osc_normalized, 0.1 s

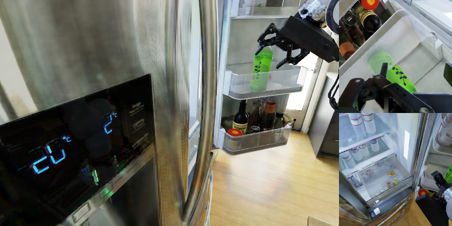R 417 -278 471, 56 -37 -74, 83 23 51, 81. Camera 321 450 581, 52 -74 -42, -82 -57 -3

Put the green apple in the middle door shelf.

[0.112, 0.084, -0.075, 0.025, 0.043, -0.029, -0.84]
